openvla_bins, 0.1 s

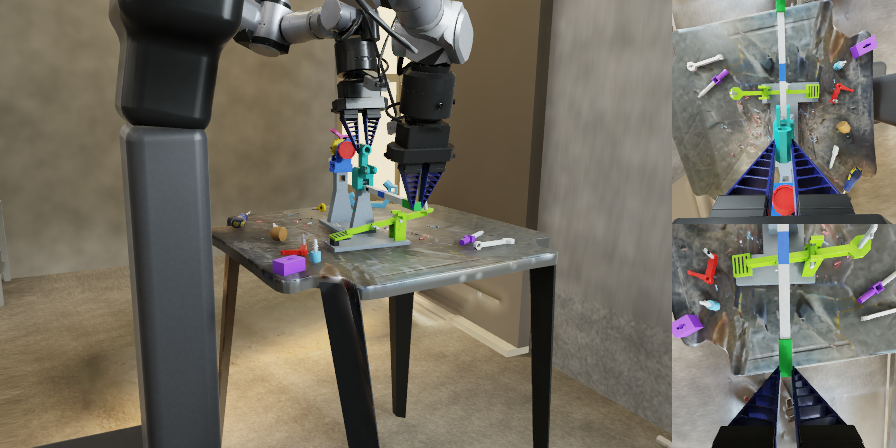R 145 -38 1101, -9 89 44, 94 -8 34, 16. L 59 -162 1309, 10 99 -3, -94 8 -33, 21. Camera 325, 0 -98 -22

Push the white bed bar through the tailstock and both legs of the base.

128 128 128 128 128 128 0 128 130 128 128 128 128 0
